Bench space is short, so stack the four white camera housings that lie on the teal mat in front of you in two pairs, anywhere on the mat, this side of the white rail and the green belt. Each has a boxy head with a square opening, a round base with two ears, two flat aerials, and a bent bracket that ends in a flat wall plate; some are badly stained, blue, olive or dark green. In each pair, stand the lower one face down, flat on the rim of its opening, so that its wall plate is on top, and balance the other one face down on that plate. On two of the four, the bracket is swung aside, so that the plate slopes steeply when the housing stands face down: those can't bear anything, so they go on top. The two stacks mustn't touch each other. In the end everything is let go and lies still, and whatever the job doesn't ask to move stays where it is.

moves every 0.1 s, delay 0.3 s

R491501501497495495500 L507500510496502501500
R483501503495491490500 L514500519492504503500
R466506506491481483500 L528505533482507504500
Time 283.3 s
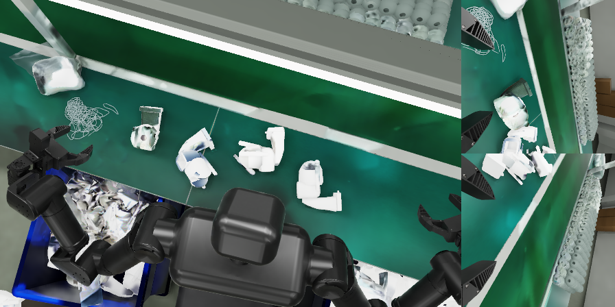C576 R656798290476558578595498531094e611802200 L388801342552557564578499437095e398806245

R454511506488474479500e508468476 L537509542474508504500e455434547
R445518505487469479500e509462475 L544514539468510501500e460419563
R443524501487468480500 L542520530463509499500
R440529499490467485500 L534525520470507497500
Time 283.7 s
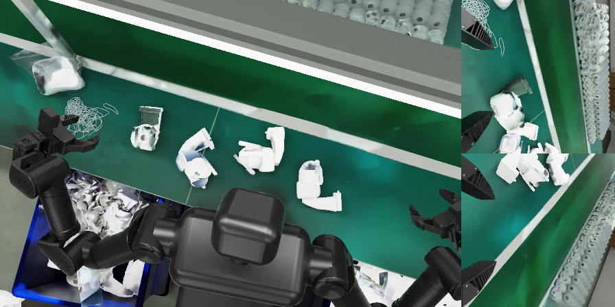C576 R649799291474566570589488544094e611800198 L393801349553566554575493435095e392799251

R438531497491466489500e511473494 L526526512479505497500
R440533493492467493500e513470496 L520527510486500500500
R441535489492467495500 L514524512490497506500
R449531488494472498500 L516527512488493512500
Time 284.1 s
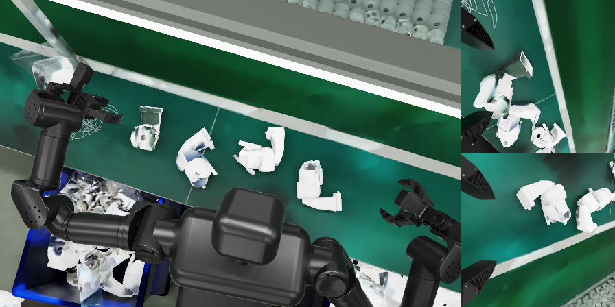C576 R623809293468585542549477584094e615787191 L414809363561579509564459435095e382764279

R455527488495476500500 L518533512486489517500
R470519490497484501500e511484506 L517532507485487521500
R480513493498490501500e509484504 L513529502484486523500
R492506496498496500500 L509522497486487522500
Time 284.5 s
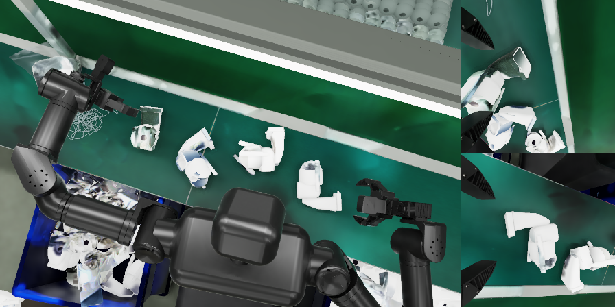C576 R601821289461590519508483598094e621779192 L423819369552585500572455447095e388743294

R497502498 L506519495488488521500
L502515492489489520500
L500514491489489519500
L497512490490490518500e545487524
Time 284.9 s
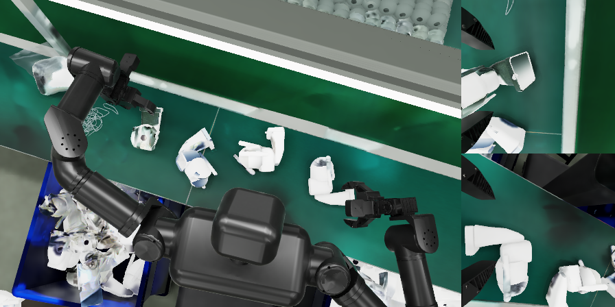C576 R595826287458590512496485599094e624775194 L428829369525596489592473471095e404735312

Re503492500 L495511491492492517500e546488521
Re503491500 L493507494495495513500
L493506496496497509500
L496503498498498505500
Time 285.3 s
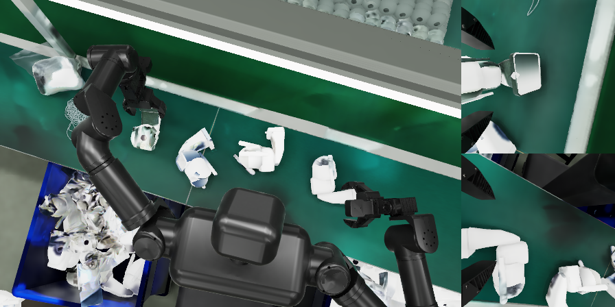C576 R594826287458590511496486599094e624774194 L431834366503597477599494488095e419732323

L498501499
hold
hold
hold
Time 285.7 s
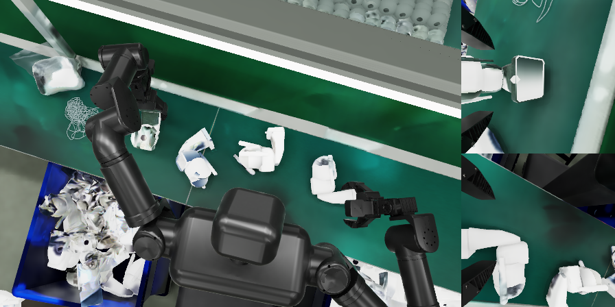C576 R595826287458590511496486599094e624773194 L429836364494596472600504492095e428731327

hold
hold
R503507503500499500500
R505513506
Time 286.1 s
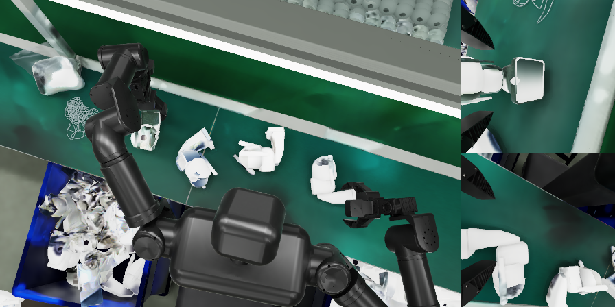C576 R594826287458590511496486599094e625772194 L429836364494596472600504492095e428731327

R511519508499498500500
R516521510499496500500
R518522512499496500500
R518523512499497500500
R507524508
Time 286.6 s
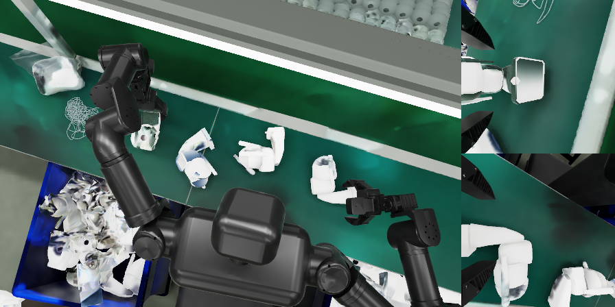C576 R597831290458590510493485599094e627771198 L429836364494596472600504492095e428731327

R498524503
R493518500
R496512499
R498506499
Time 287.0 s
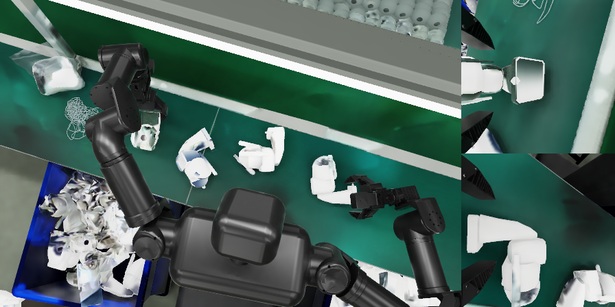C576 R602840294458590509489485598094e632770205 L429836364494596472600504492095e428731327

R500503499
R500502499
R500502499
R500502499
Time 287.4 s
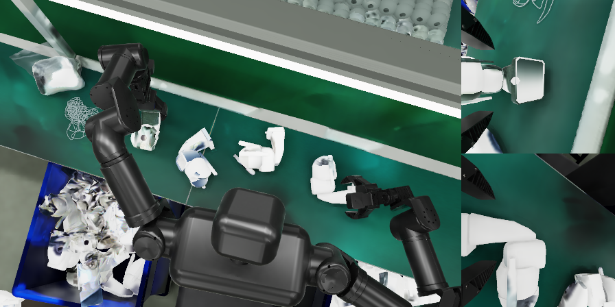C576 R600843294457590508489486598094e633770206 L429836364494596472600504492095e428731327

hold
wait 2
R500500500500499500460
R500500500500499500460
R500500500500500500460
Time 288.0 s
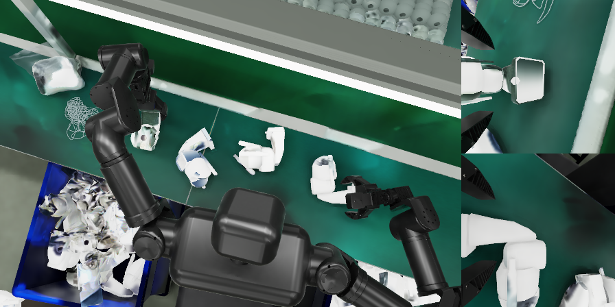C576 R600844294457590508489486598094e633770206 L429836364494596472600504492095e428731327

R500500500500500500460
R500500500500500500460
R500500500500500501460
R500500500500500501460
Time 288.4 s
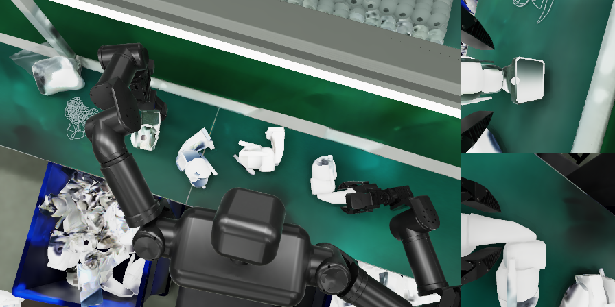C576 R600844294457590508489486598055e633769207 L429836364494596472600504492095e428731327

R500500500500500500460
R500500500500500500460
R501492500501499499490
R501485500502498499490
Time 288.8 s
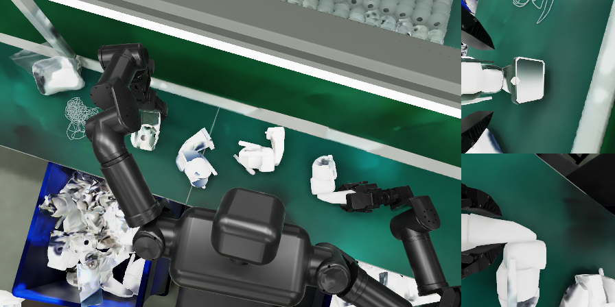C576 R600844294457590508489486598046e633770206 L429836364494596472600504492095e428731327

R506478506509492492490
R511476509516485486490
R514478511521480482490
R517482511523478480490
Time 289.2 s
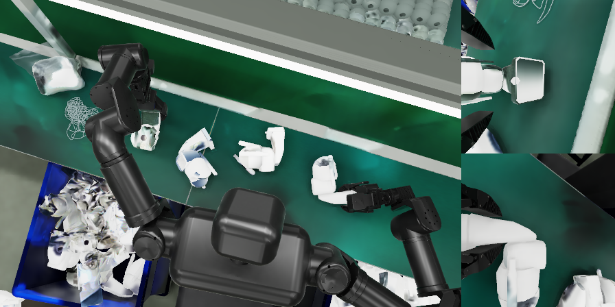C576 R601841294460591508485484598046e632770205 L429836364494596472600504492095e428731327

R518484511523477479490
R518485511523477479490
R518485511524476479490
R518486511524477479490
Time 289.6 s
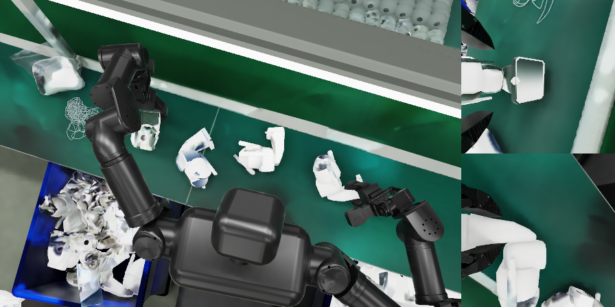C576 R607834298480594527451467581046e628772200 L429836364494596472600504492095e428731327

R517487511522479481490
R515488510521480482490
R513489509518483484490
R510490508516486487490
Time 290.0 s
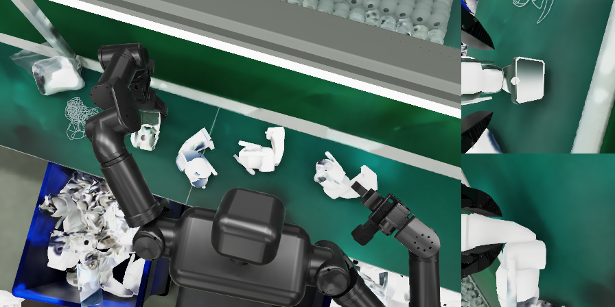C576 R615830302494585553418466545046e622779194 L429836364494596472600504492095e428731327

R509491508514488489490
R507492506512490491490
R507493506512489490490e479497480
R507495505513488489490e480485474
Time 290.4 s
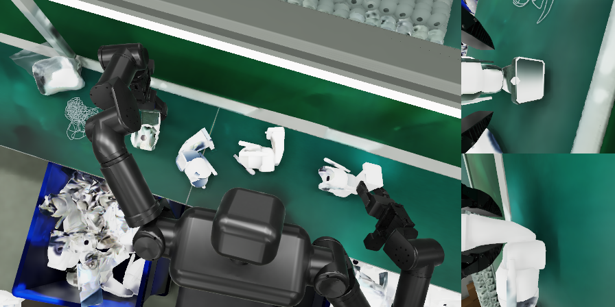C576 R620827305495571570404478516046e611793191 L429836364494596472600504492095e428731327

R504499502511487489490
R504501502510488490490
R504501501508492493490
R503502500505495496490
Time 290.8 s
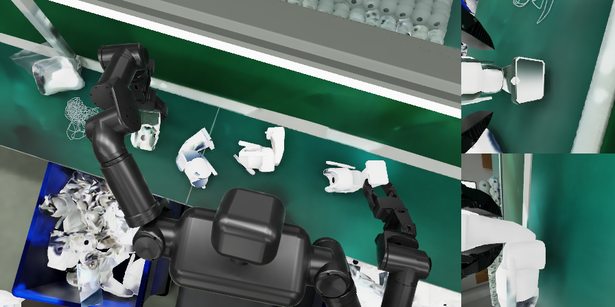C576 R624824308493558581400493496046e602794184 L429836364494596472600504492095e428731327

R502500500502498498490
hold
hold
hold
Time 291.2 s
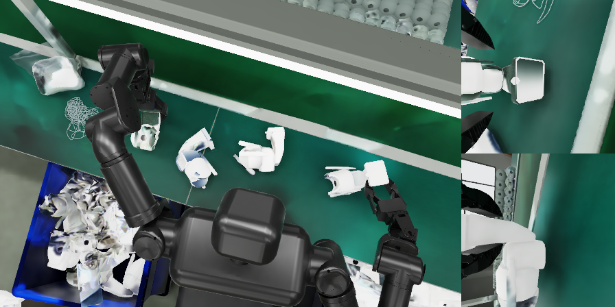C576 R625824309489550586401504485046e599791180 L429836364494596472600504492095e428731327

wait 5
R500505499
R500510499
R500514498
R500515499500500501490
R500513499
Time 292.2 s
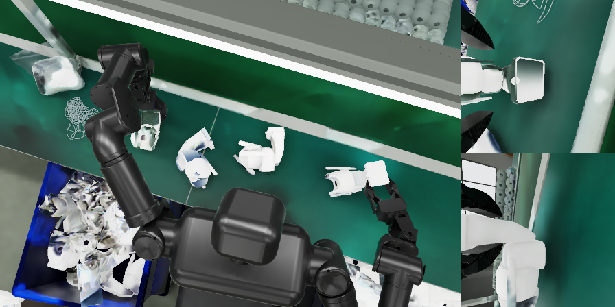C576 R626825308489550586401505485046e598791180 L429836364494596472600504492095e428731327

R499511499
R499508500
R499506500
R499503500
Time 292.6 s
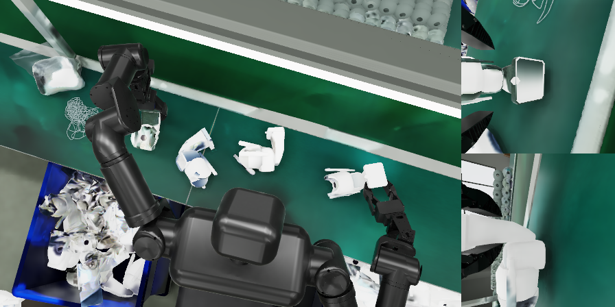C576 R626830308489550586401504485046e597792180 L429836364494596472600504492095e428731327

hold
hold
hold
hold
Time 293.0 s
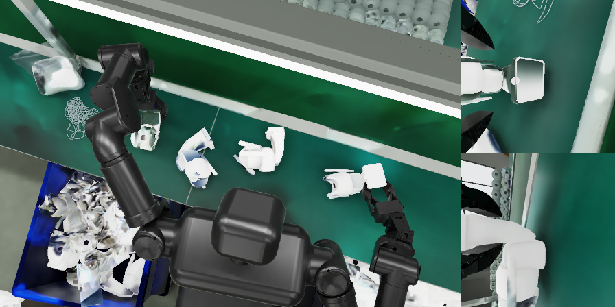C576 R626832308489550586401504485046e597792180 L429836364494596472600504492095e428731327

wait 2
R500500500500500500540
R500500500500500500540
R500500500500500500540
R500501500500500500530
R500501500500500500516
R500501500500500500507
